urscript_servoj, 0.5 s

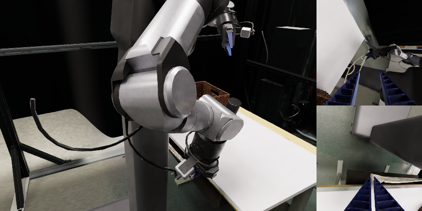R joints 37 -39 17 -126 -36 62 88, 42 -214 61, -6 27 -96, -28 92 27, 8. L joints -78 41 -45 -32 125 106 111, 411 91 403, -34 -79 -51, -36 -39 85, 44. Camera -300 -676 594, 37 82 -43, 91 -41 0
servoj([0.6524, -0.6783, 0.2898, -2.1951, -0.6284, 1.0788, 1.5386]) # right
rq_move(236) # right
servoj([-1.3636, 0.7226, -0.7840, -0.5647, 2.1842, 1.8502, 1.9291]) # left
rq_move(148) # left

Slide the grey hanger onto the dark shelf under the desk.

servoj([0.7734, -0.6146, 0.4019, -1.8659, -0.6646, 0.3577, 1.1796]) # right
rq_move(255) # right
rq_move(144) # left
